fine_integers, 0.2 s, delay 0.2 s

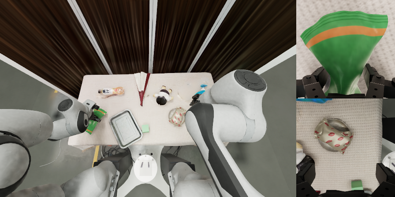R 329 -248 318, 1 2 -100, -100 2 -1, 85. L 350 370 38, 1 -1 -100, -41 -91 1, 50. Camera 182 -19 861, 38 0 -92, 2 -100 1
32930,-24751,31807,-21843,22253,53,8496,35050,36968,3750,30609,-6587,247,5028

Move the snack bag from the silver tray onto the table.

32927,-24750,31803,-21844,22254,55,8498,35221,37404,2888,30695,-6511,63,5014
